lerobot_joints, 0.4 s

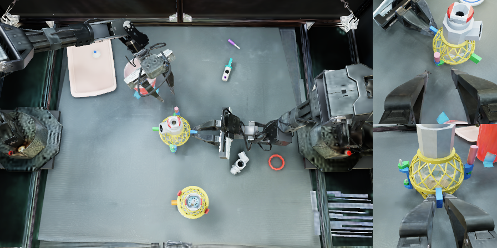R joints 1 22 60 8 -68 -2, 15 -49 47, 9 96 -25, 100 -10 0, 8. L joints 35 18 13 -54 67 114, 110 38 117, -59 -48 -65, -60 80 -3, 26. Camera -207 -15 934, 27 -1 -96, 0 -100 1
{"right_j1.pos": 0.6, "right_j2.pos": 21.8, "right_j3.pos": 59.9, "right_j4.pos": 7.7, "right_j5.pos": -68.2, "right_j6.pos": -1.8, "right_grip.pos": 13, "left_j1.pos": 35.3, "left_j2.pos": 17.5, "left_j3.pos": 13.2, "left_j4.pos": -54.4, "left_j5.pos": 67.2, "left_j6.pos": 114.3, "left_grip.pos": 44}

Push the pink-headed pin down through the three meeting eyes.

{"right_j1.pos": 0.6, "right_j2.pos": 21.8, "right_j3.pos": 59.9, "right_j4.pos": 7.6, "right_j5.pos": -68.2, "right_j6.pos": -1.8, "right_grip.pos": 38, "left_j1.pos": 35.3, "left_j2.pos": 17.5, "left_j3.pos": 13.1, "left_j4.pos": -54.5, "left_j5.pos": 67.2, "left_j6.pos": 114.2, "left_grip.pos": 45}
